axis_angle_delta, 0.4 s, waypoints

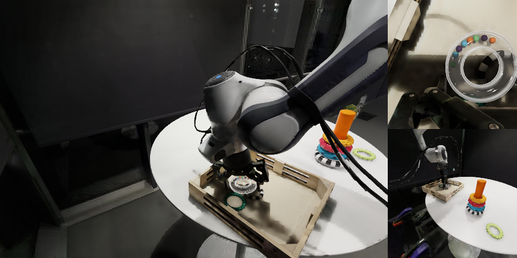R 573 237 18, -9 -23 -97, -74 -64 22, 88. Camera 283 556 444, 77 -42 -47, -50 -87 -4

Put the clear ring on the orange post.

position: 0.4 -0.2 -0.2; rotation: -0.25 -0.88 0.40 2.1; gripper: 8.8
